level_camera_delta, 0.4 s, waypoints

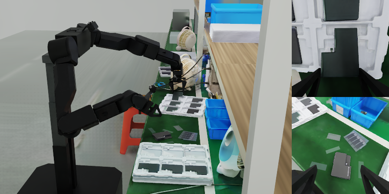R 47 664 1592, 67 62 40, 53 -4 -85, 77. L 216 758 2185, 6 97 -24, -96 13 26, 65. Camera 805, 0 34 94, 100 0 0

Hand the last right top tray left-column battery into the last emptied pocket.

R491508485502506504502 L499520498505499499486
